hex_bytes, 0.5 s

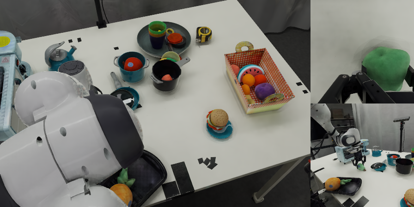R -224 901 508, -1 100 0, 4 0 100, 58. Camera 926, 0 82 57, 100 0 0

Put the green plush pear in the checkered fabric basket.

6318832BB80780A7D6CBB
